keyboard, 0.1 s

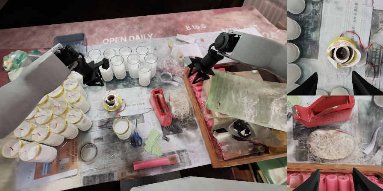R 243 579 409, -37 92 -15, -16 10 98, 47. L -214 593 403, 36 93 10, 25 0 -97, 48. Base. Head -10 62. Camera 802, 0 88 47, 100 0 0

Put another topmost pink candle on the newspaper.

R> d7 f1 w9 k1
